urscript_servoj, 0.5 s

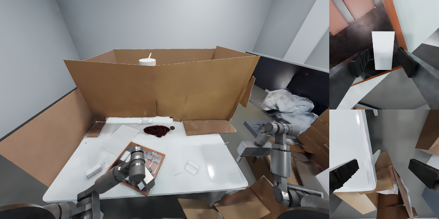R joints 120 -60 -69 -101 11 139 -7, 472 -536 58, -1 2 -100, -1 -100 -2, 96. L joints 58 100 -38 -93 -20 126 -29, 350 121 29, 0 0 -100, -75 -66 0, 51. Torso joints 0. Base. Camera 58 -2 767, 82 1 -58, 1 -100 0
servoj([2.0873, -1.0442, -1.2104, -1.7662, 0.1926, 2.4243, -0.1270]) # right
rq_move(1) # right
servoj([1.0162, 1.7450, -0.6610, -1.6247, -0.3514, 2.1974, -0.5009]) # left
rq_move(121) # left
set_torso([0.000])
set_base([0.000, 0.000, 0.0000])

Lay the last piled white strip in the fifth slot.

rq_move(186) # left
